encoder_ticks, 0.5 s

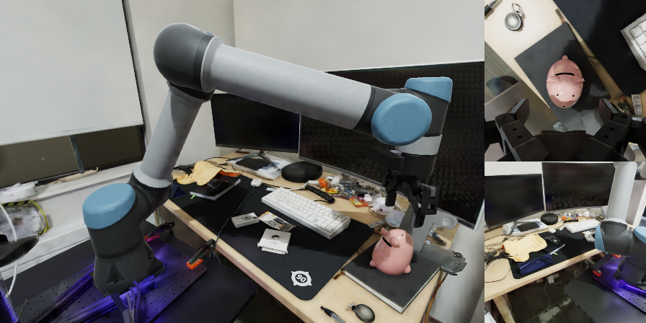R joints -247 -59 76 -107 -90 165, 392 -585 172, 0 0 -100, 79 61 0, 85. Camera -215 -576 487, 75 57 -33, 59 -81 -4
-763,1378,2917,828,1023,3928,85

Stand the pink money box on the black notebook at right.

-763,1369,2905,848,1023,3928,85
